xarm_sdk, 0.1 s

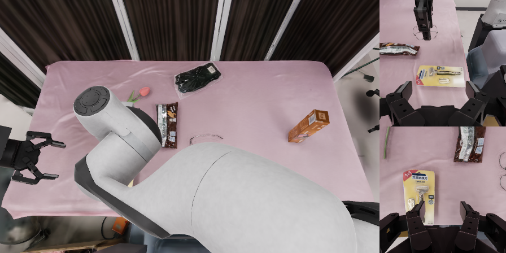R 386 176 196, 0 0 -100, 4 -100 0, 55. L 336 380 230, 4 -76 -64, -100 -6 1, 85. Camera 197 -8 866, 40 1 -92, 6 -100 2
right.set_servo_cartesian([385.7, 176.0, 195.7, 179.8, 0.2, 2.3])
right.set_gripper_position(554)
left.set_servo_cartesian([335.9, 379.7, 230.1, 179.5, -50.0, -86.2])
left.set_gripper_position(850)

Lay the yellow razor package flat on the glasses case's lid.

finish()
